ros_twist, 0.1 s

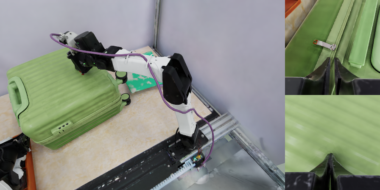R 486 10 269, 77 49 -41, 54 -84 0, 0. L 353 310 134, 93 -9 -35, 34 -6 94, 6. Camera -114 3 753, 52 -29 -80, -49 -87 0

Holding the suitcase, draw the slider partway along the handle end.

right_twist: {linear: {x: 0.000, y: 0.000, z: 0.000}, angular: {x: 0.00, y: 0.00, z: 0.05}}
right_gripper: {position: 0.000}
left_twist: {linear: {x: 0.008, y: -0.027, z: -0.004}, angular: {x: 0.01, y: 0.02, z: 0.02}}
left_gripper: {position: 0.007}
